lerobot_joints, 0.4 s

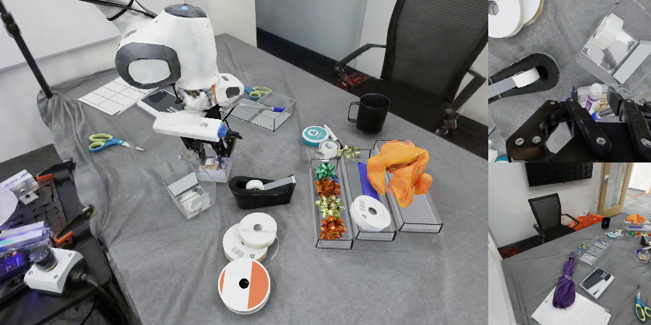R joints -15 21 -8 -130 5 151 -64, 490 -214 104, 0 -1 -100, -58 82 -1, 46. Camera 259 -741 612, 38 63 -67, 82 -57 -7
{"j1.pos": -14.8, "j2.pos": 21.2, "j3.pos": -8.2, "j4.pos": -130.1, "j5.pos": 5.5, "j6.pos": 151.3, "j7.pos": -63.8, "grip.pos": 52}

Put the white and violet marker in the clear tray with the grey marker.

{"j1.pos": -14.9, "j2.pos": 21.3, "j3.pos": -8.2, "j4.pos": -129.9, "j5.pos": 5.5, "j6.pos": 151.3, "j7.pos": -64.4, "grip.pos": 3}
